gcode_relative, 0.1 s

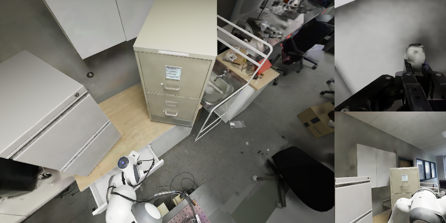R 598 88 -26, 11 -9 -99, 29 96 -5, 15. Camera 284 -8 1178, 42 -28 -86, -55 -83 0

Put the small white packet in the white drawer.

G91 G1 X-0.2 Y0.0 Z-9.1 A0.2 B0.0 C0.0 S0.2
